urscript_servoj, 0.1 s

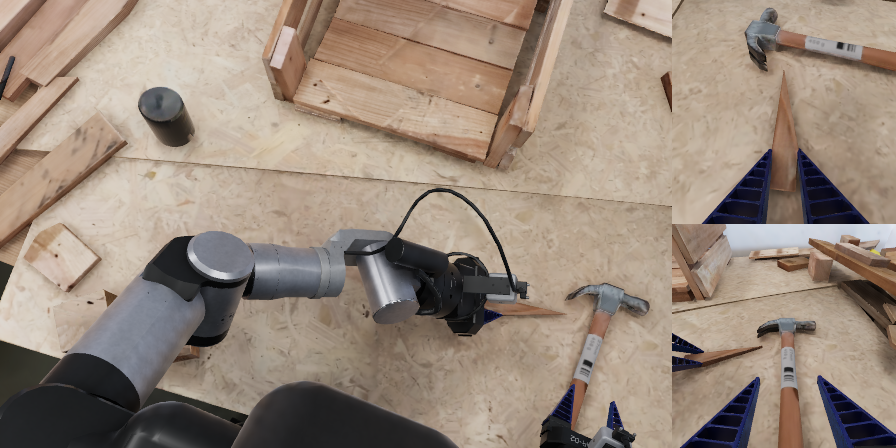R joints 15 -73 52 -117 72 52 41, 281 -359 92, 92 -3 -40, -3 -100 0, 61. L joints -60 10 -79 -54 80 17 118, 378 -198 19, 20 -74 -64, -96 -27 0, 27. Camera 149 4 1120, 23 9 -97, 36 -93 0
servoj([0.2626, -1.2678, 0.9035, -2.0427, 1.2536, 0.9104, 0.7120]) # right
rq_move(104) # right
servoj([-1.0521, 0.1688, -1.3768, -0.9442, 1.3930, 0.2962, 2.0594]) # left
rq_move(189) # left

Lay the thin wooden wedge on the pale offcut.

rq_move(101) # right
servoj([-1.0764, 0.2083, -1.3863, -1.0263, 1.2893, 0.3119, 1.9263]) # left
rq_move(255) # left
